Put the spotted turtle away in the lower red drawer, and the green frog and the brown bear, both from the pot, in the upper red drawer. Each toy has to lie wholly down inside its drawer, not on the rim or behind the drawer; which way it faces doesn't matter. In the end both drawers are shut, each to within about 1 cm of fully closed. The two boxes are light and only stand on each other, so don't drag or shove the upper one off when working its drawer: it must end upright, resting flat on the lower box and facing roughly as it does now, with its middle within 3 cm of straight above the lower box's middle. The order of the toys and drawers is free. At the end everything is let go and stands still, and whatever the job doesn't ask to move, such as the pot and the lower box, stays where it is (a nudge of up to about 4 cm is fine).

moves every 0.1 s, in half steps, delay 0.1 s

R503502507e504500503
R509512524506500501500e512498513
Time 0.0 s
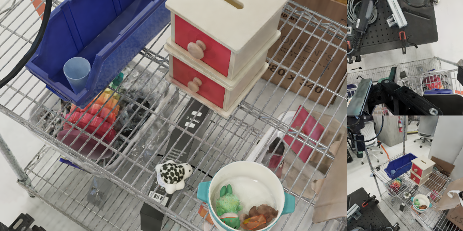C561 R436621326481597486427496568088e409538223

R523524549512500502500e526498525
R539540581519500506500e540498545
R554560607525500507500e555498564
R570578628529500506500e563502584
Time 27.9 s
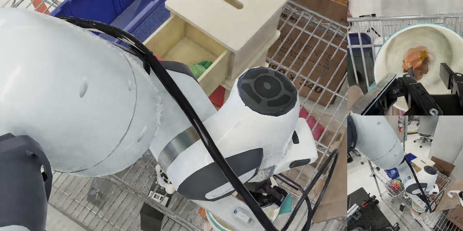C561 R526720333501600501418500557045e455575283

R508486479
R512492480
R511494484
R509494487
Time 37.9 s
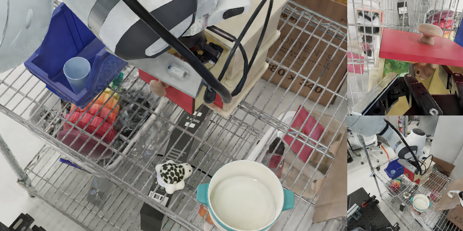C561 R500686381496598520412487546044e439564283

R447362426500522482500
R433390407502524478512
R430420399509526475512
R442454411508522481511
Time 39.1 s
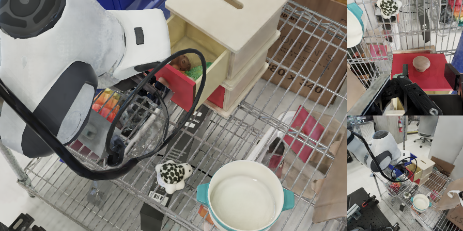C561 R489679363526591532423500563058e426550268

R560544569
R570534581
R574526588
R570522587
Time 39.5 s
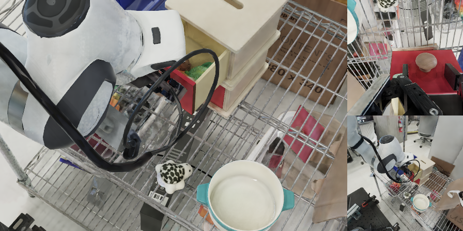C561 R495684369527591532424499565058e429555275

R574520592
R575522594
R561520575
R550522565
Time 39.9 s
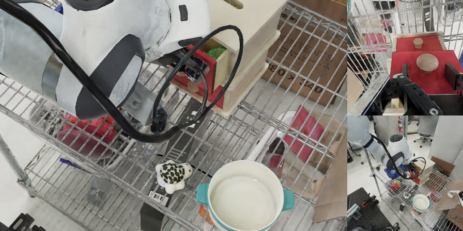C561 R503685379528590533424499565058e434561281

R542522557
R530518545
R522514535
R515512525
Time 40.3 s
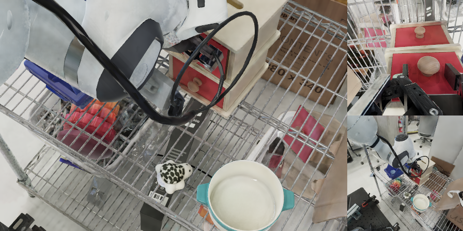C561 R508686385528590533424500565058e436566285

R511512518
R493496495503498496500
R475480471509498494500
R469474461510498492500
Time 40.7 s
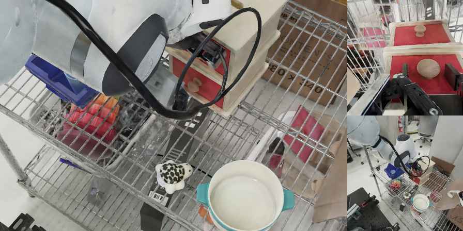C561 R509688386528590532424500565058e437567286

R463500450512496492530
R462526444512496492530
R467546442512496492528
R475540450509496494519
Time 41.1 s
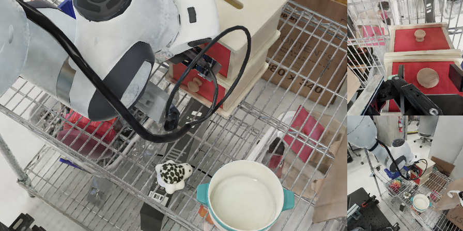C561 R506690383530588537423499564073e436566286

R480536459507496493510
R482530468508496491500
R483526474508496491500
R482524478507496493500
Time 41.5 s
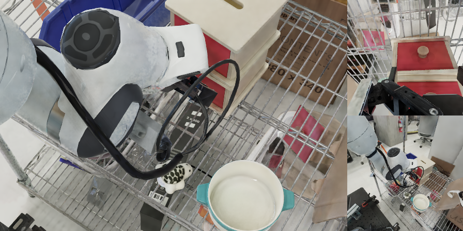C561 R504697377532586540422500563088e438568286

R483518480507498493500
R487512483505498495500
R489508484505498495500
R489508486505498495500
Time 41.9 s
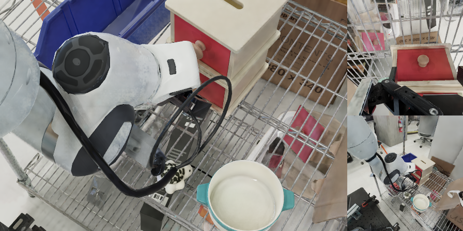C561 R502701376533584542422500562088e439570288

R489508484505496495500
R489508484505496495500
R491502486505498495500
R492496488
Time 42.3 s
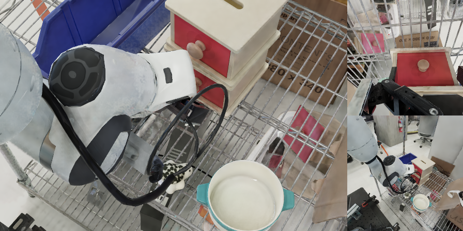C561 R501704374534583544421500562088e440572289

R491492492
R491490492
R491490492
R491492492
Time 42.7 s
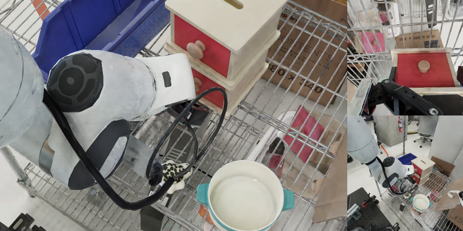C561 R501704374535582545421500562088e440572289

R491492492
R493492496
R494492499
R496492499
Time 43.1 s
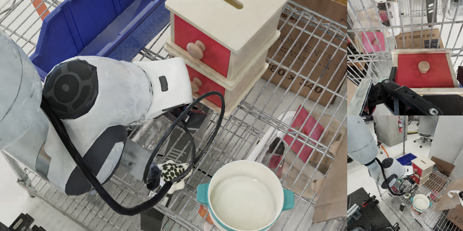C561 R501704373536582545421500561088e440572289

R498492500
R500496498
hold
hold
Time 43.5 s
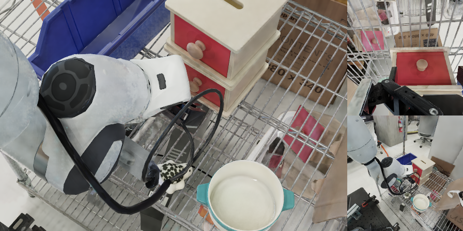C561 R500703374535582546421500561088e440571288

R502504498
hold
hold
hold
hold
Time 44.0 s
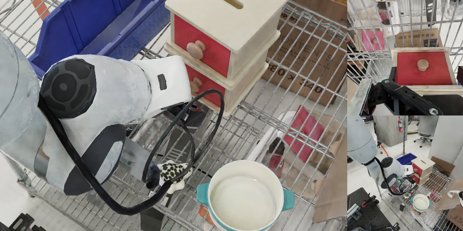C561 R500703373536582546421500561088e440571288

hold
hold
hold
hold
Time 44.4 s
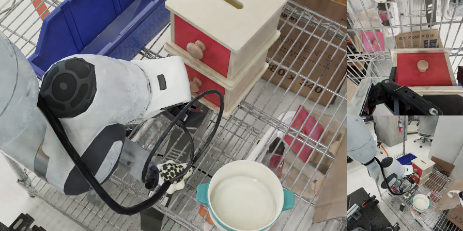C561 R500703373535582545421500561088e439571288

hold
R512520523500500500468
R524538543500498502468
R531552557500498500470
R539564561502500500480
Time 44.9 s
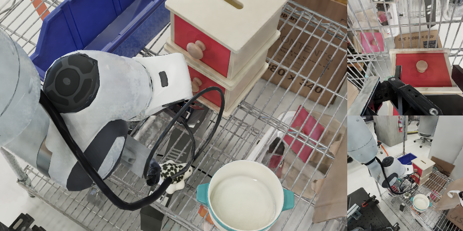C561 R501705375534583545421500561072e440573289

R542572557502500498489
R537568548
R533562541
R524544531
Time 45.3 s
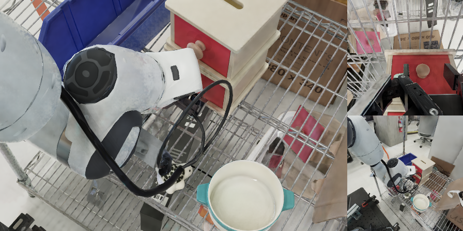C561 R505712381535583544420501561056e442580294

R518528522
R513518515
R510512510
R509510508
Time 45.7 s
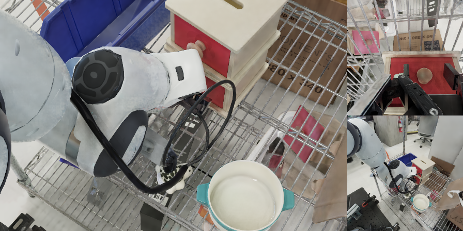C561 R506715384535582545420501561056e443585296

R507510505
R505512505502500502460
R501510504502500502460
R499506504502500502460
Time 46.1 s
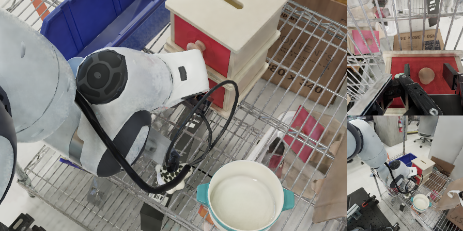C561 R507716384535582545421501561049e444586296

R499502504500500500460
R498498502500500500465
R498498502500500500474
R478498475500500500477
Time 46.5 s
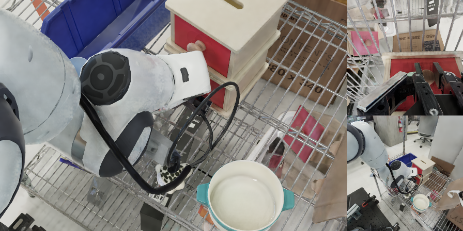C561 R508717385534582545421500561023e445587296

R460496453500500500477
R459496449500500500477
R445496430
R433496415
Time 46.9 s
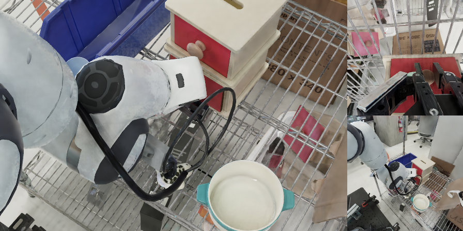C561 R506717382535582546421500561023e445586296

R439496425
R441496427
R445494430
R448494435
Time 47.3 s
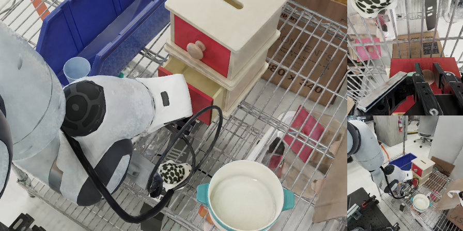C561 R500717375535581547420499561023e444582294

R449494439
R459494451
R467494463
R475494473
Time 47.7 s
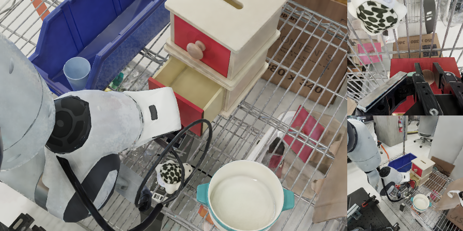C561 R496717370535581546420499560023e443580293

R478494477
R480494480
R480494480
R481494482
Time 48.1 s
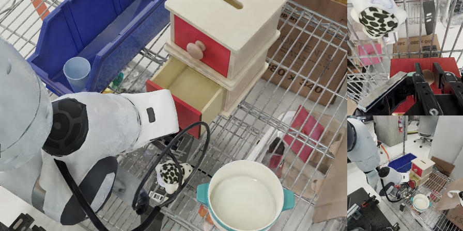C561 R495717368534582546420499560023e443579293

R486494487
R495494495500500498525
R502494500500500498525
R491470482490488498525
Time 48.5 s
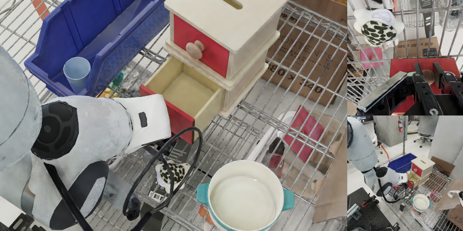C561 R492717366534583545421499561027e441577292

R481444462478478496517
R487442453468466498508
R492446456463460501500
R505462464463458503500
